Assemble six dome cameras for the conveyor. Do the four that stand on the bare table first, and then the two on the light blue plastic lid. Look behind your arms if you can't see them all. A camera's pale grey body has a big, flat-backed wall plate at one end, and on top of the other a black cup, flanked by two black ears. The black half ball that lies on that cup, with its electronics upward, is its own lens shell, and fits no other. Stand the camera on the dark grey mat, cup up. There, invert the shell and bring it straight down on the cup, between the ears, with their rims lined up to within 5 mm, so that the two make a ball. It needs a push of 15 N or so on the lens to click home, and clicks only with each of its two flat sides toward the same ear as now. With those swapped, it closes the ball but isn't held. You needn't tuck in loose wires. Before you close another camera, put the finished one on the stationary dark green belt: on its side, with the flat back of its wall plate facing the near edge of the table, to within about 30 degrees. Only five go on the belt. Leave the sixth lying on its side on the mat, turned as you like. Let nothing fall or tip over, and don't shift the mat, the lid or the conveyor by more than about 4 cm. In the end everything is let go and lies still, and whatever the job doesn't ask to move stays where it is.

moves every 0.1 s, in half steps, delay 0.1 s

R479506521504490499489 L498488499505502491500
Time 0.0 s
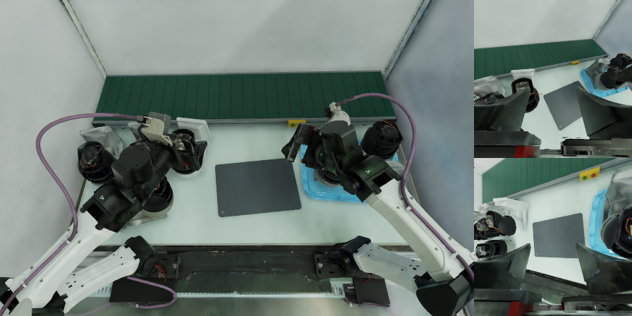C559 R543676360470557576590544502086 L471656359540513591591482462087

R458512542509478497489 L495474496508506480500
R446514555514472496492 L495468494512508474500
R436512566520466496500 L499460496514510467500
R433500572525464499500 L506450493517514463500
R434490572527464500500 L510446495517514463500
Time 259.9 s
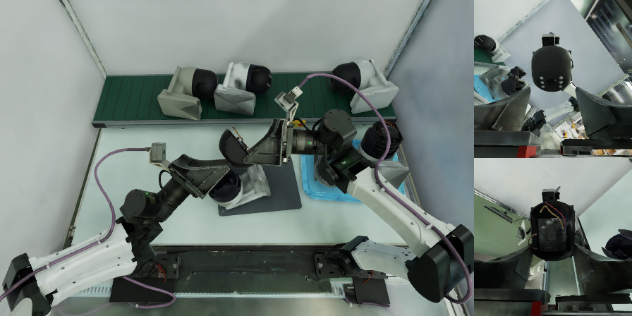C559 R506644338400495504499580560073 L495646335570456556501422438086

L503506505501506496500
L504504499501506498500
L504502493502506499500
L504502495
L511500499
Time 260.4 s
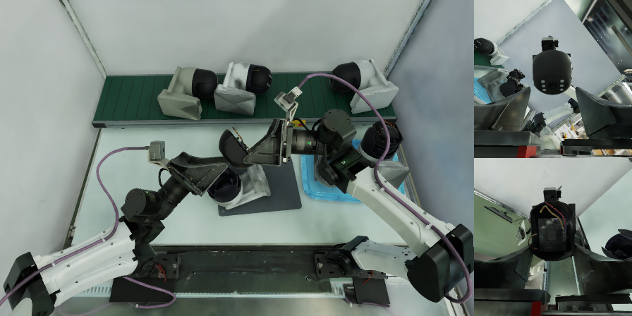C559 R506644338400496504499580560073 L495646337569453556499422437086

L515498507499504504500
L517496511
L516486511
L513474512
L513468512501500498500
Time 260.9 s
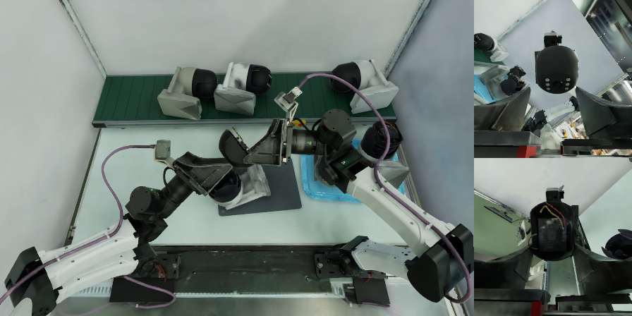C559 R506644338400496504499580560073 L498648338571456555500421438086

L510470509
L506474508
L503478505
L499480504
L499480504
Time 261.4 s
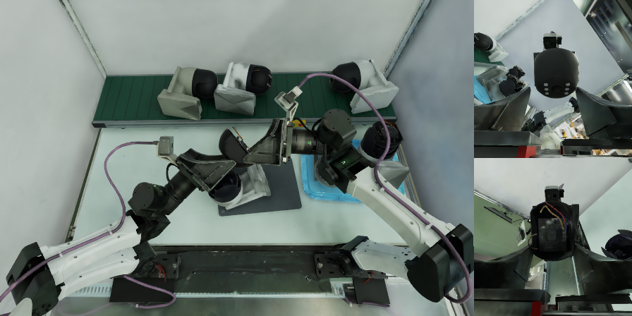C559 R506644338400495505499580560073 L499646339572457555499421438086

L499480502
L499482502
L499492504
L501502504
L501508504
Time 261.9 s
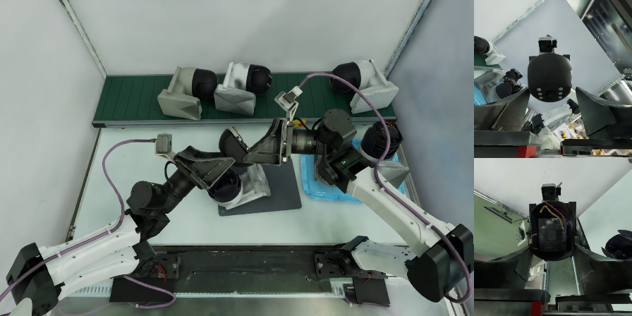C559 R506644338400495505499580560073 L499643338571454554498422437086

L501506504
L499504502
hold
hold
hold
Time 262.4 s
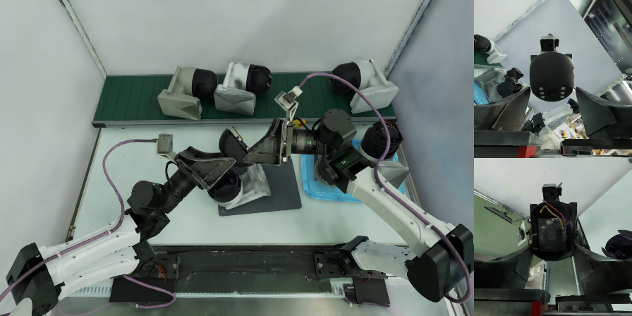C559 R506644338400495505499580560073 L499644339571456554499422438086

hold
L499500502500500500460
L500500500500500500460
L500500500500500500460
L500498500500500500460
L500498500500500500460
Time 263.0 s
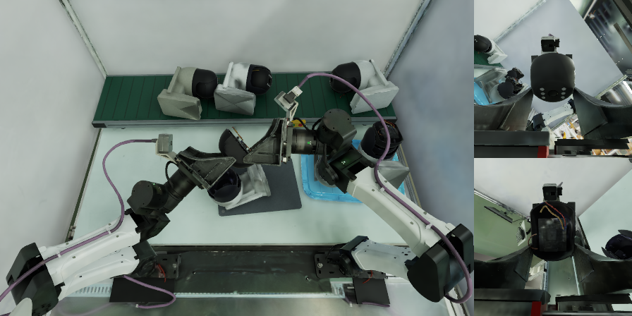C559 R506644338400495504499580560073 L499644339571456555499422438073

L500500500500500500460
R500500500502500501514
R500500500502500501514
R500500500502500501513
L498496499
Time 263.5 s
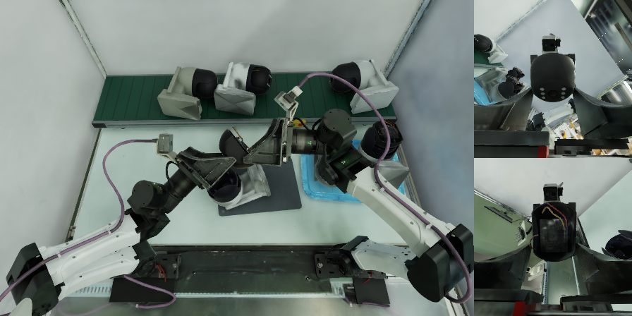C559 R506644338400495504499580560084 L499645339571457555500421438073

L499492498
L497492497
L499492498
R530506505501502498490 L499492498
R560510508501502498490 L498494499
R586512511503504497492 L499494498
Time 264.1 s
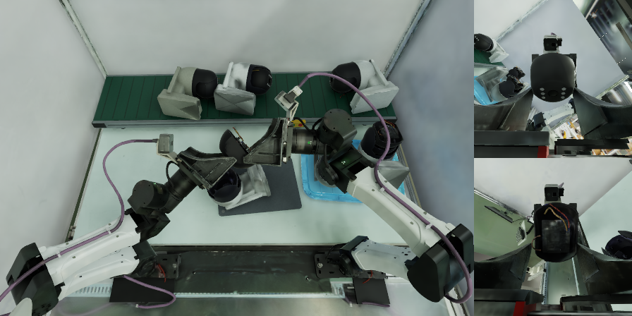C559 R506644339400495504499579561080 L499645339571457555500421439073

R581522529507508492500 L492506498502502507490
R560538545509508484500 L487516494503504518490
R539556566507510477500 L483528493503506526490
R523550555502508480500 L489524486503508524490
R523546561506512481500 L500526487504512528490
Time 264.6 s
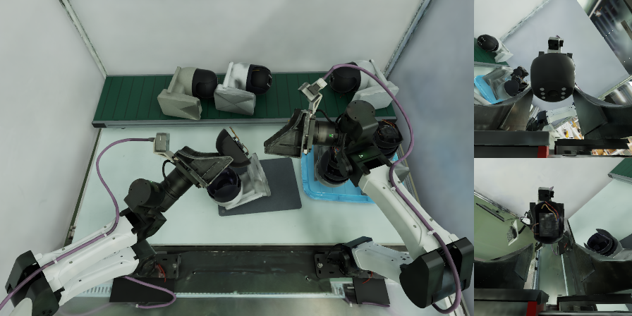C559 R519645347401499511506573568076 L497646340572460556504421439073

R526544566508514480500 L509530492504514535490
R529544584513518477500 L509534498504516541490
R525540568508516481500 L507532496505514533490
R526546566506516479500 L507534492504516535490
R529550569509518478500 L507538490504516537490
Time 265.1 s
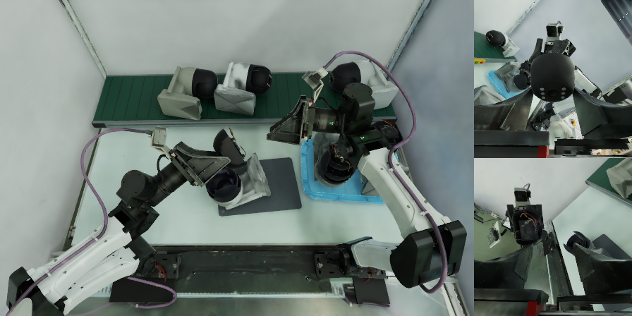C559 R522649359402507518518566573076 L495648341579470553513424437073

R534546588512522474500 L506536493504516541490
R542556596513522470500 L504534495506516542490
R545562593512518466500 L503542497505518545490
R545562580510514466500 L503548497503516545490
R552564572510510459500 L501552496502518549490
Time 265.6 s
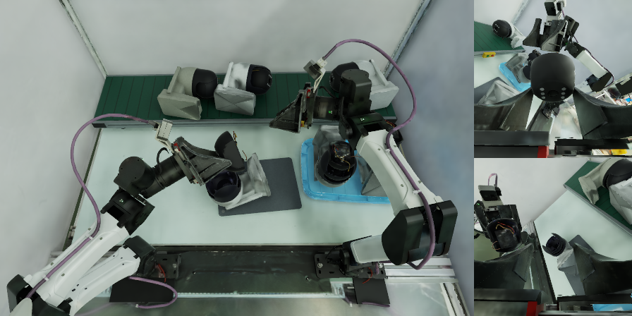C559 R527655374406518529534554577076 L495651342587485548525429434073

R555568567507506454500 L502552494503518551490
R550560550503504461500 L500546494504516543490
R556570544501500456500 L497548495503518547490
R560578537498498451500 L495556494503518551490
R568578539500494446500 L492554498504520556490
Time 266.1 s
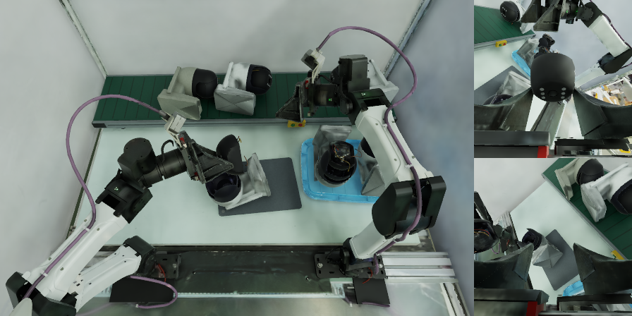C559 R533661387412535533545537581076 L495656343590507543537438431073

R574580539498492443500 L490556497505520560490
R580584526496488443500 L487562494502522561490
R585582517495486440500 L485564493502522561490
R590580506494484442500 L481564492502522561490
R594576501493482441500 L479562494504520562490
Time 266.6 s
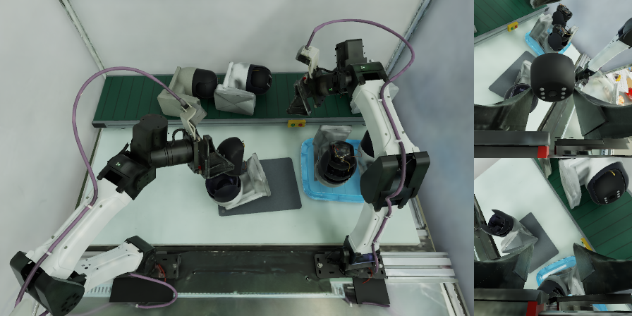C559 R543670399425558532549515586076 L494663347586535536550454427073

R600574493492478443500 L482560490504520562490
R606570488494476444500 L483558489504520562490
R611568477493474446500 L480558490504520562490
R614564469493472448500 L477554493504518562490
R589548468491478462500 L478544491502514549490
